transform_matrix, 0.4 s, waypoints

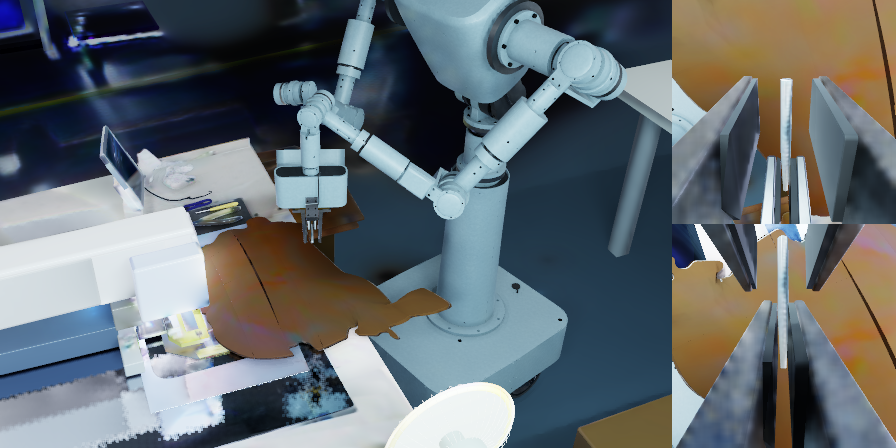R 556 20 216, 31 43 -85, 82 -58 0, 4. L 580 54 215, 0 0 -100, 82 -58 0, 25. Base. Head -15 53. Camera 1475 1310 1367, -49 -64 -59, -79 61 0
right matrix: 0.490 0.815 0.309 0.556 0.692 -0.579 0.431 0.020 0.530 0.003 -0.848 0.216; gripper: 0.004
left matrix: 0.577 0.816 -0.002 0.580 0.816 -0.577 0.000 0.054 -0.001 -0.002 -1.000 0.215; gripper: 0.025
base: 0.000 0.000 0.000
head: -0.259 0.919

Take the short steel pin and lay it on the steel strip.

right matrix: 0.496 0.814 0.301 0.548 0.691 -0.581 0.430 0.011 0.525 -0.005 -0.851 0.232; gripper: 0.000
left matrix: 0.578 0.816 0.004 0.584 0.816 -0.578 -0.004 0.060 -0.001 0.005 -1.000 0.236; gripper: 0.058
head: -0.258 0.918
